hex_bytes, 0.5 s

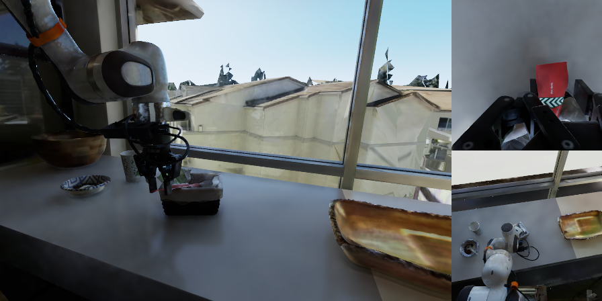R -163 229 536, 8 100 -5, -90 9 42, 45. Camera 333, 1 22 97, 100 -2 0

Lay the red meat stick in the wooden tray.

7FF8007FC7FE7FF7F095F
